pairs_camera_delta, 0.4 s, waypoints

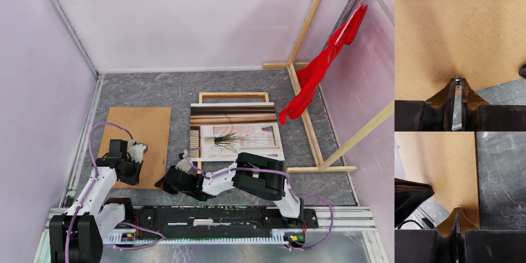R -158 210 966, -66 -10 74, 61 50 61, 0. L -248 197 971, 20 23 95, 94 25 -25, 8. Camera 952, -3 -50 -87

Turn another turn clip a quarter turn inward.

R: position x=+5 y=+4 z=+6 rotation rx=+0.0 ry=+1.7 rz=-1.0 | L: position x=-7 y=+3 z=+0 rotation rx=-1.7 ry=-9.9 rz=-18.1 grip=-3
